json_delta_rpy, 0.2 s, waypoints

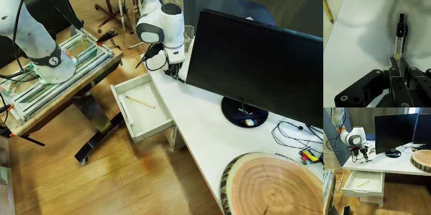R 373 -385 17, 1 -14 -99, 99 11 0, 10. Camera -67 -695 733, 33 31 -89, 67 -74 -1

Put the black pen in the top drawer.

{"arm": {"position": {"x": -10.9, "y": 4.0, "z": 38.3}, "rotation": {"roll": 0.0, "pitch": 0.1, "yaw": -0.1}, "grip": 0.00}}
